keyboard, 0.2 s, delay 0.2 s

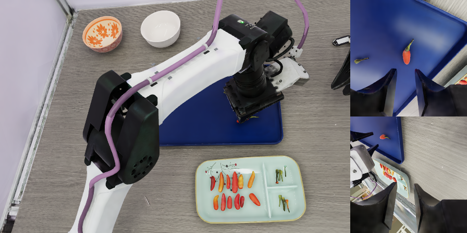R 216 589 350, -65 75 12, 75 66 -9, 27. L 18 661 348, 13 99 3, 32 -1 -95, 30. Camera 704, -18 87 46, 98 20 0

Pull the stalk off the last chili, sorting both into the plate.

L> f6 w1
